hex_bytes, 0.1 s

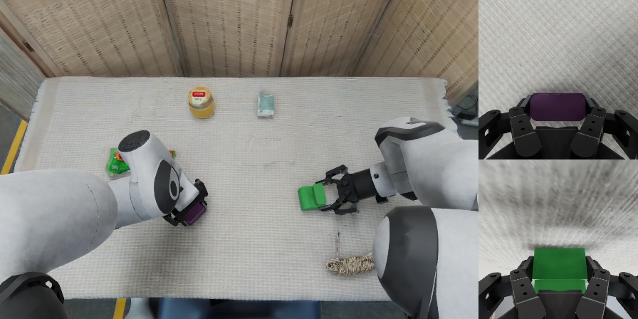R 232 842 241, -78 62 -9, 11 -1 -99, 59. L -137 842 192, 24 94 -24, -69 -1 -73, 59. Camera 866, -1 92 39, 100 1 0

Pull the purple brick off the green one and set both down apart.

8168027F980280080AC52800800800800800800C76
